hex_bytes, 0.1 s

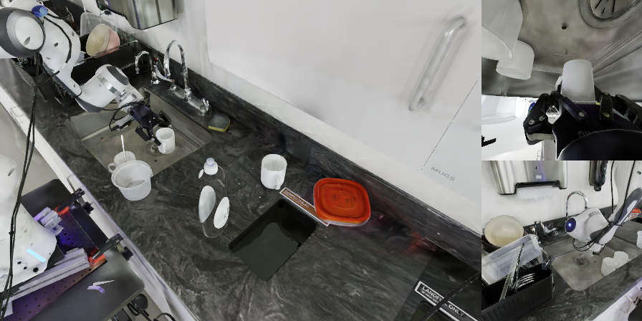R -284 800 911, 67 60 -44, 53 3 85, 71. Camera 924, 1 71 70, 100 -1 0

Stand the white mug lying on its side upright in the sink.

83E7F68327F07D7801A45
